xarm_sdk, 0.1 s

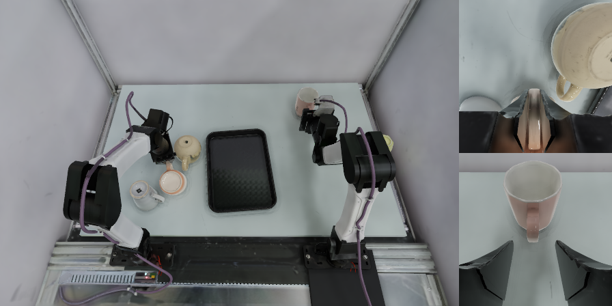R 509 -282 87, 98 1 -21, 1 -100 0, 57. L 318 254 79, 38 5 -92, 29 -95 7, 14. Camera -178 4 947, 52 3 -86, 2 -100 -2
right.set_servo_cartesian([509.1, -282.2, 87.3, 179.7, -78.0, 1.0])
right.set_gripper_position(563)
left.set_servo_cartesian([318.4, 254.4, 79.1, 175.9, -22.4, 18.7])
left.set_gripper_position(135)

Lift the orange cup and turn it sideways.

right.set_servo_cartesian([488.6, -277.6, 89.8, 198.4, -68.9, -14.7])
right.set_gripper_position(574)
left.set_servo_cartesian([341.3, 191.2, 171.6, 150.8, -28.7, 30.2])
left.set_gripper_position(0)
